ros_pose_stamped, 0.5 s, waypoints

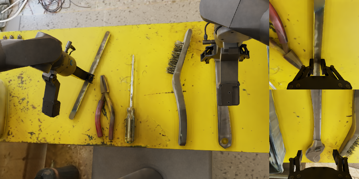R 365 -258 118, 0 0 -100, -4 100 0, 71. L 341 141 20, -1 -1 -100, 36 93 -1, 16. Camera 156 -206 843, 18 23 -96, 4 -97 -22
right_pose: {position: {x: 0.3649, y: -0.2577, z: 0.1185}, orientation: {x: -0.022, y: 1.000, z: 0.002, w: 0.001}}
right_gripper: {position: 0.0714}
left_pose: {position: {x: 0.3407, y: 0.1409, z: 0.0198}, orientation: {x: -0.185, y: -0.983, z: 0.003, w: 0.003}}
left_gripper: {position: 0.0165}

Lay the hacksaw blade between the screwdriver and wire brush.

right_pose: {position: {x: 0.3646, y: -0.2580, z: 0.1183}, orientation: {x: -0.022, y: 1.000, z: 0.002, w: 0.001}}
right_gripper: {position: 0.0720}
left_pose: {position: {x: 0.3433, y: 0.1402, z: 0.0807}, orientation: {x: -0.189, y: -0.982, z: 0.005, w: -0.006}}
left_gripper: {position: 0.0000}
